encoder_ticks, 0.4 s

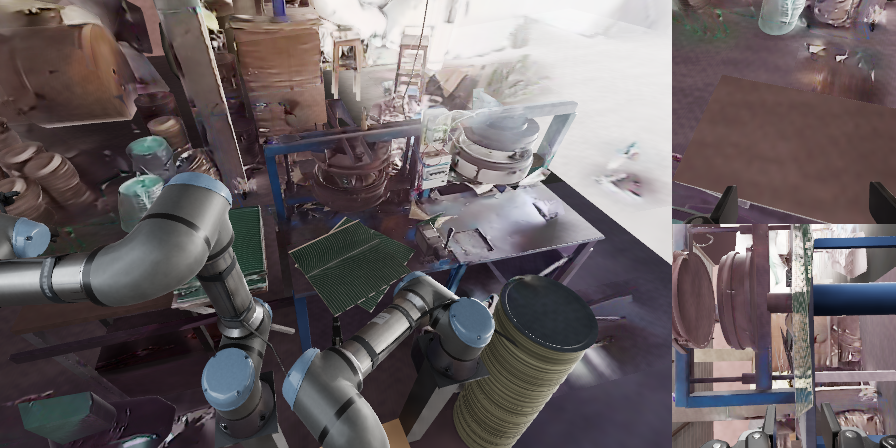R joints 31 -168 -113 100 -41 90, 202 8 17, 98 -17 0, 1 0 -100, 34. L joints -16 -93 -98 -60 61 53, 419 791 378, 55 14 -82, 26 -97 0, 88. Camera -334 135 1013, 70 -17 -69, -23 -97 0
2399,140,764,3186,1584,3073,34,1860,993,937,1368,2738,2652,88

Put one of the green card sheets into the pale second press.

2318,113,759,3219,1665,3073,34,1860,993,937,1368,2738,2652,88
